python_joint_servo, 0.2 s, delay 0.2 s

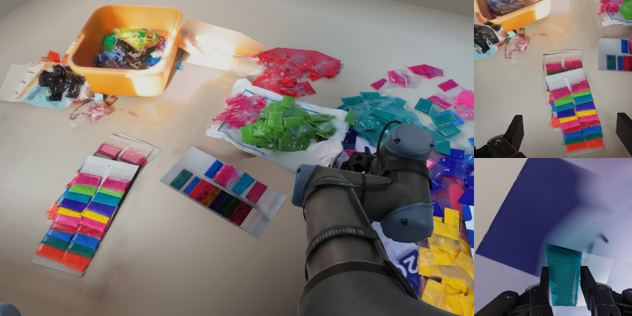R joints -76 -126 -92 -52 90 -38, 670 -284 16, 0 0 -100, 77 -63 0, 32. L joints -45 -53 -110 -83 71 41, 373 373 437, 50 3 -87, 0 -100 -4, 88. Camera 196 -186 770, 55 27 -79, 44 -90 0
right.servo_j([-1.334, -2.196, -1.607, -0.912, 1.576, -0.658])
right.gripper.move(0.032)
left.servo_j([-0.784, -0.917, -1.928, -1.457, 1.232, 0.718])
left.gripper.move(0.088)

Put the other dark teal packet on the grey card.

right.servo_j([-1.334, -2.180, -1.599, -0.936, 1.576, -0.642])
right.gripper.move(0.000)
